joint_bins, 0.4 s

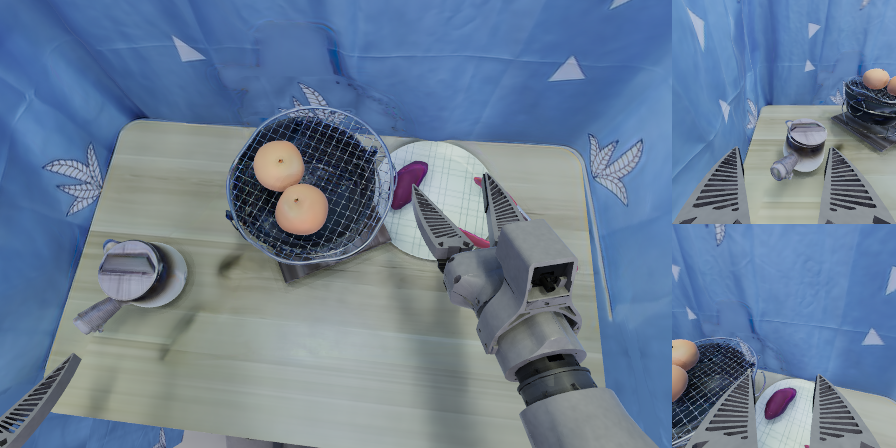R joints -85 -20 1 -144 19 -43 -2, 498 -172 234, 87 22 -44, 25 -97 0, 86. L joints 130 -4 -27 -129 -20 -12 -24, 230 381 185, 90 0 -44, 0 -100 0, 118. Base. Camera 301 -57 679, 29 8 -95, 10 -99 -5

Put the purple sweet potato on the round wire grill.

130 163 108 195 113 197 106 182 128 128 128 128 128 128 128 255 128 128 128
